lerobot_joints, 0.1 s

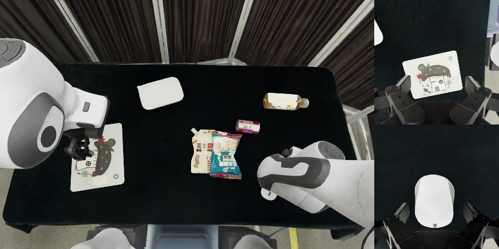R joints 17 2 -35 -171 9 161 -48, 241 -338 21, -18 9 -98, -41 -91 -1, 85. L joints 0 -40 0 -154 0 112 46, 321 252 302, -4 1 -100, -100 2 4, 85. Camera 159 -7 853, 36 1 -93, 5 -100 1
{"right_j1.pos": 17.2, "right_j2.pos": 2.3, "right_j3.pos": -35.3, "right_j4.pos": -171.1, "right_j5.pos": 8.7, "right_j6.pos": 161.2, "right_j7.pos": -47.9, "right_grip.pos": 100, "left_j1.pos": -0.1, "left_j2.pos": -40.3, "left_j3.pos": -0.1, "left_j4.pos": -154.1, "left_j5.pos": 0.4, "left_j6.pos": 111.6, "left_j7.pos": 46.0, "left_grip.pos": 100}

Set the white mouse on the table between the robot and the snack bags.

{"right_j1.pos": 17.7, "right_j2.pos": 4.4, "right_j3.pos": -33.8, "right_j4.pos": -169.8, "right_j5.pos": 11.3, "right_j6.pos": 161.1, "right_j7.pos": -48.9, "right_grip.pos": 100, "left_j1.pos": -0.1, "left_j2.pos": -40.3, "left_j3.pos": -0.1, "left_j4.pos": -154.1, "left_j5.pos": 0.4, "left_j6.pos": 111.6, "left_j7.pos": 46.0, "left_grip.pos": 100}
